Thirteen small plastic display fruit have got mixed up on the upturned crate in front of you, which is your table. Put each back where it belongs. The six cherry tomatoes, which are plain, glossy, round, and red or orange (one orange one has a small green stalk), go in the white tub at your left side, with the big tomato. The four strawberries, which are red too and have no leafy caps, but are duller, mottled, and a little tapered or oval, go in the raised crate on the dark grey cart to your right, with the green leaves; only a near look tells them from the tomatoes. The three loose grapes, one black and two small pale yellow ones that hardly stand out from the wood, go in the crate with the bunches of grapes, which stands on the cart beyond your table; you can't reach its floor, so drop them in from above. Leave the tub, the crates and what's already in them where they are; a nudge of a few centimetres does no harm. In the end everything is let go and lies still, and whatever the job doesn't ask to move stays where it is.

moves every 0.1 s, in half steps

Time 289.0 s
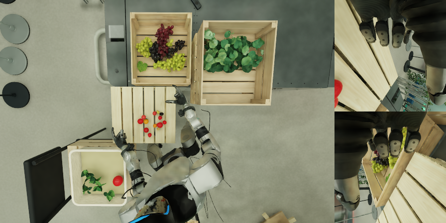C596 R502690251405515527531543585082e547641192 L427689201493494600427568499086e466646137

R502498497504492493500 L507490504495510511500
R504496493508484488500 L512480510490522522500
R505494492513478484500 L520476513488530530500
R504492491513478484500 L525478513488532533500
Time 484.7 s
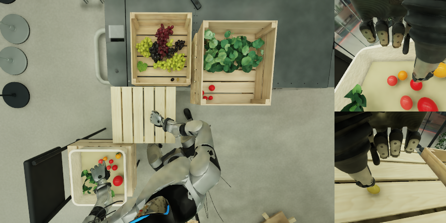C596 R482710216496599486404500528034e532639214 L409683147492597478451515586046e429601129

R512554508
R512550510
R511540509
R511532512
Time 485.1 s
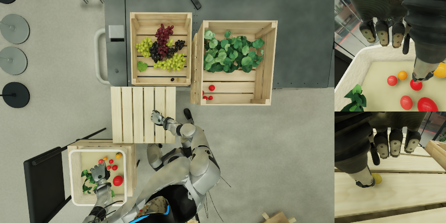C596 R482719216495599486404499528034e525642207 L409683147492597478451515586046e429601129

R509522508
R511516509
R507512504499500497488
R505510503499500497488
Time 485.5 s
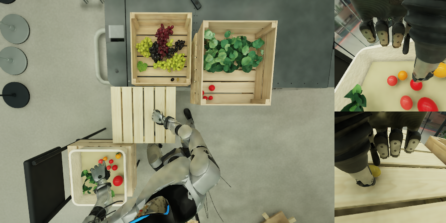C596 R483721217497599486404501528029e522643205 L409683147492597478451515586046e429601129

R504506505501500498471
R505504508501500498476
R501502506500500500490
R502500504500500500490
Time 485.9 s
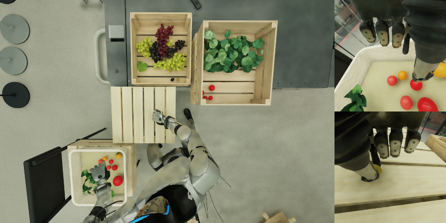C596 R483722217497599486404501528013e521643204 L409683147492597478451515586046e429601129

R501500506500500500490
R496482500
R504466505
R493436493
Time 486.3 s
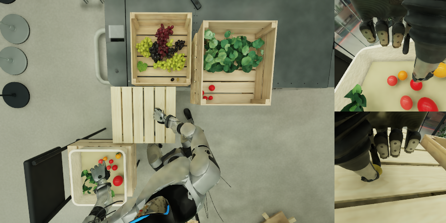C596 R485719219498599486405502530013e526641209 L409683147492597478451515586046e429601129

R483416482
R482438484500496504490
R483468486
R490490493
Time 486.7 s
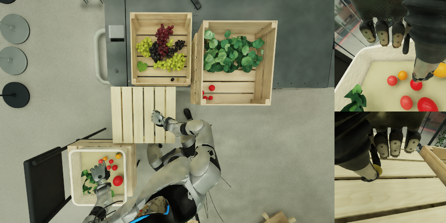C596 R483710217497599485404501529013e533638214 L409683147492597478451515586046e429601129

R496496500
R497496501
hold
hold
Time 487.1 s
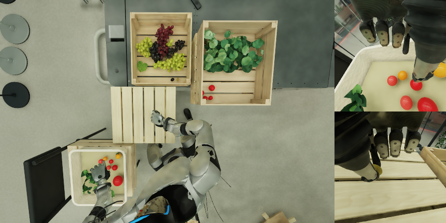C596 R483710217497599486404501528013e533638214 L409683147492597478451515586046e429601129

hold
hold
R509498527504504498490
R519498552508510495490
R523498567509512494490
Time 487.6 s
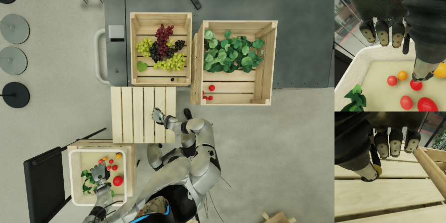C596 R484709222498599490405501530013e533637216 L409683147492597478451515586046e429601129

R527500569507514493490
R528498571507514493490
R528496571509514494490
R528494571509512494490
